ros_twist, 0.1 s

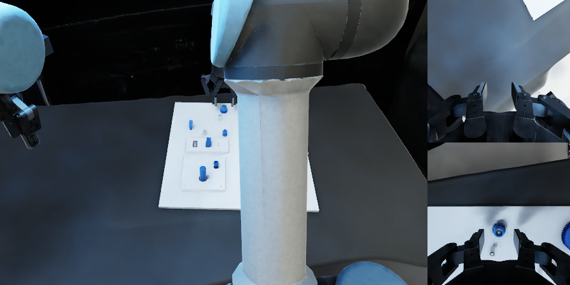R 657 -162 51, 0 0 -100, -19 -98 0, 42. L 328 247 311, 0 2 -100, -69 -72 -2, 36. Camera -124 0 723, 67 -11 -73, -16 -99 0

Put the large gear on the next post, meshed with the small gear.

right_twist: {linear: {x: 0.000, y: -0.002, z: 0.004}, angular: {x: 0.00, y: 0.00, z: 0.00}}
right_gripper: {position: 0.042}
left_twist: {linear: {x: 0.000, y: 0.000, z: 0.000}, angular: {x: 0.00, y: 0.00, z: 0.00}}
left_gripper: {position: 0.036}
